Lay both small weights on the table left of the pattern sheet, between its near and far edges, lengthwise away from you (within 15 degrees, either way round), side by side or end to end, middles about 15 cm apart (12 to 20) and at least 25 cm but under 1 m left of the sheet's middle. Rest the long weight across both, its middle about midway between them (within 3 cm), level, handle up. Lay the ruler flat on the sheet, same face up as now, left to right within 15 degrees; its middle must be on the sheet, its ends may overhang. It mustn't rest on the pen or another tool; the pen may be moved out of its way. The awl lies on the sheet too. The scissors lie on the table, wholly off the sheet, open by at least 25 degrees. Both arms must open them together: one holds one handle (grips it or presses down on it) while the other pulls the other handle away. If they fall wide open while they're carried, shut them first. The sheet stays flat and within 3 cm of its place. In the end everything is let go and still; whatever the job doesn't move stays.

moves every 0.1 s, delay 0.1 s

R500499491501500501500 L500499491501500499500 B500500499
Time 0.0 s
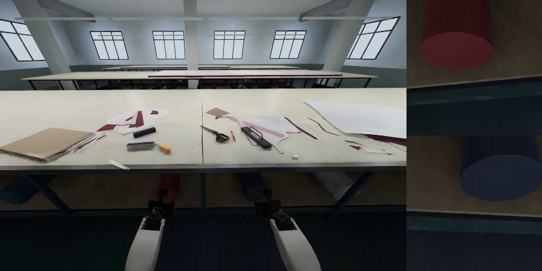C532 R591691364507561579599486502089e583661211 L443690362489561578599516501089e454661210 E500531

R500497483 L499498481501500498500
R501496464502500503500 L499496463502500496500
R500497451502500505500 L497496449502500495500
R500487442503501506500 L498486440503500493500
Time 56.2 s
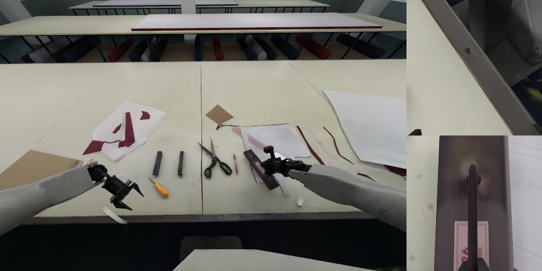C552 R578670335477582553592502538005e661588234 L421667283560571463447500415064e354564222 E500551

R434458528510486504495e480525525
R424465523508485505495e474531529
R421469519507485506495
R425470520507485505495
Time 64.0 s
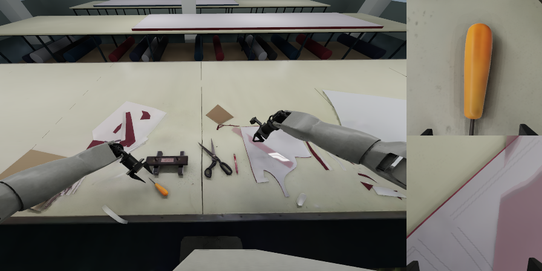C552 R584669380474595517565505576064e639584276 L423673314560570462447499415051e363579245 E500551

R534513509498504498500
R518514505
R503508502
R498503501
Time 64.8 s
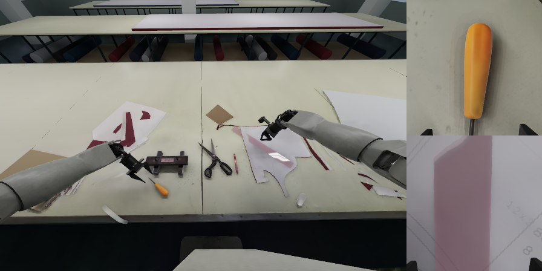C552 R597673384477596516569504572065e639584277 L423673314560570462447499415051e363579245 E500551

R500505497
R500511494
R501523489500499499500
R502532485
R500532488
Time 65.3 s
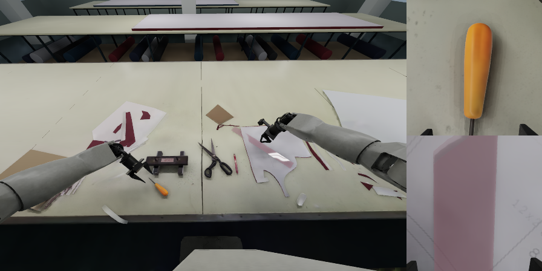C552 R597678382477596517568503573065e638586276 L423673314560571462447499415051e363579245 E500551

R497530493
R495519500
R494512502
R496507502
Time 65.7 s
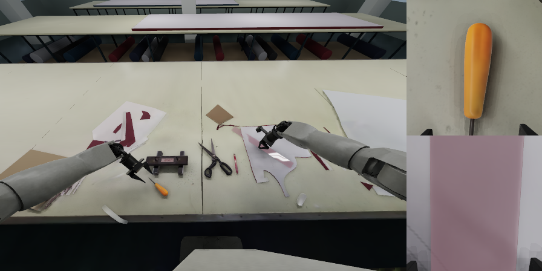C552 R597690379478596516568504573065e636590276 L423673314560571462447499415051e363579245 E500551

R498506502
R499505501
R499505499
R498503498
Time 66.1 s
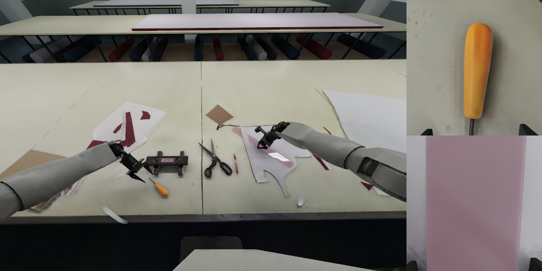C552 R596691380478596516568503573065e634591277 L423673314560571462447499415051e363579245 E500551

R499502499
hold
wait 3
R499500499501500500474
R499500499500500500474
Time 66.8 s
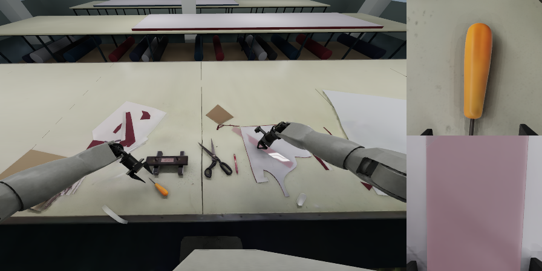C552 R596691380478596517568503573060e634592277 L423673314560571462447499415051e363579245 E500551

R501501498500500500485
R501500499500500500488
R501500498500500500488
R501500498500500500488
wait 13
R500491500
R499482500
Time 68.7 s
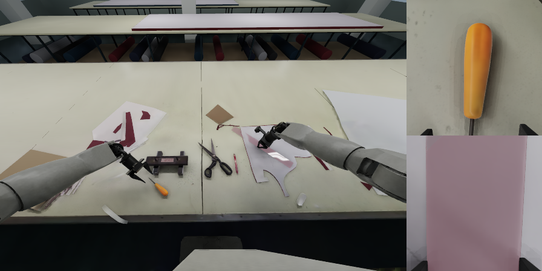C552 R596691380477596518568503573052e635592276 L423673314560570462447499415051e363579245 E500551

R502466504
R505452511
R507458515502495500490
R507468518503488500490
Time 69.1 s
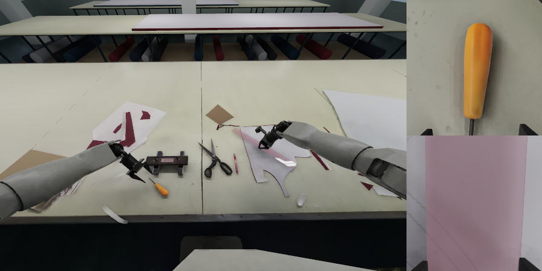C552 R596685377477596513567506574052e638588275 L423673314560570462447499415051e363579245 E500551

R505481515503481500490
R501486512502476500490
R500487513502475500490
R499486515503475500490e486501512
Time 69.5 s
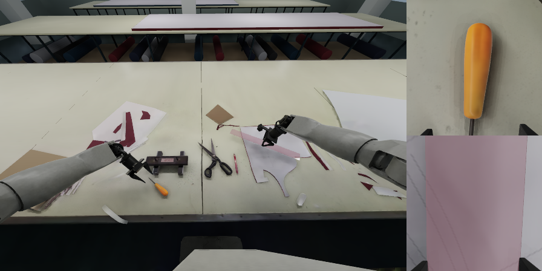C552 R598682377474596506542506590052e637584279 L423673314560570462447499415051e363579245 E500551

R498483518503475501490e485505511
R498489513502476501490
R500497507501480500490
R500495508501483500490
